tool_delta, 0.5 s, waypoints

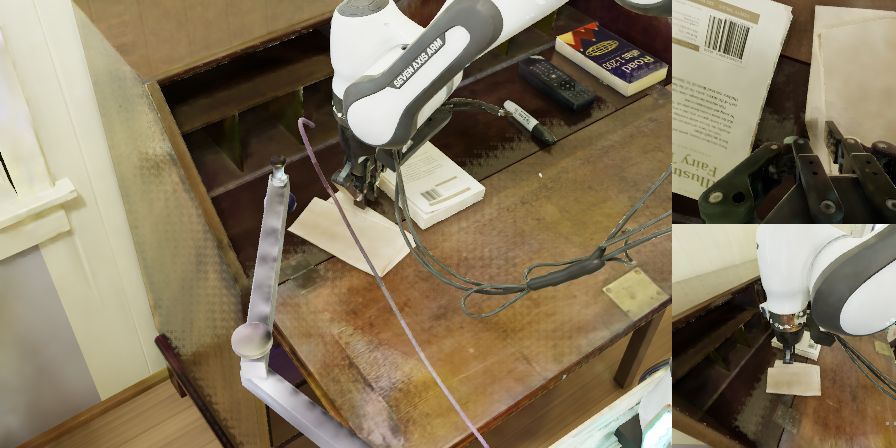R 43 876 916, 3 100 2, -61 3 -79, 21. Camera 906, 0 72 70, 100 0 0

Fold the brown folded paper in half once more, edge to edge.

R494499510496500501501
